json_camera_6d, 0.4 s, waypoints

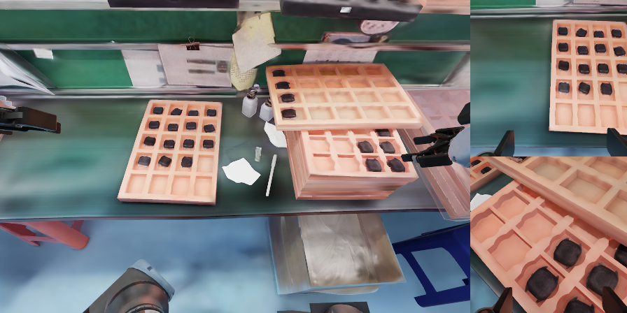R 479 -20 633, -48 8 87, 72 -53 45, 88. L -385 -53 440, -3 7 100, 100 -2 3, 88. Camera 774, 2 -55 -84
{"right": {"position": [0.479, -0.020, 0.633], "rotation": [-0.496, -0.846, -0.194, 0.721, -0.526, 0.451], "gripper": 0.088}, "left": {"position": [-0.385, -0.053, 0.440], "rotation": [-0.021, -0.997, 0.069, 0.999, -0.019, 0.031], "gripper": 0.088}}

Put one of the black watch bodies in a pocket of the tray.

{"right": {"position": [0.523, 0.001, 0.651], "rotation": [-0.505, -0.787, -0.355, 0.671, -0.616, 0.413], "gripper": 0.088}, "left": {"position": [-0.385, -0.053, 0.440], "rotation": [-0.021, -0.997, 0.069, 0.999, -0.019, 0.031], "gripper": 0.088}}
